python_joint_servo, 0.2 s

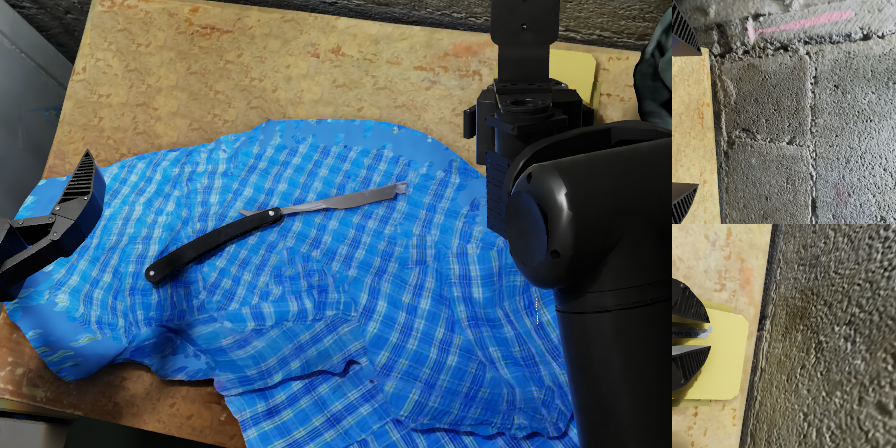R joints -17 -11 17 -100 -41 72 -30, 515 -125 25, 57 10 -82, 17 -99 0, 19. L joints 46 11 6 -146 11 23 -2, 364 233 190, 95 -12 -29, -13 -99 0, 94. Camera 178 -173 848, 21 23 -95, 22 -96 -18
right.servo_j([-0.296, -0.191, 0.304, -1.754, -0.714, 1.253, -0.516])
right.gripper.move(0.019)
left.servo_j([0.800, 0.187, 0.109, -2.555, 0.187, 0.405, -0.031])
left.gripper.move(0.094)

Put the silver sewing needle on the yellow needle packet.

right.servo_j([-0.295, -0.192, 0.305, -1.754, -0.724, 1.251, -0.520])
right.gripper.move(0.018)
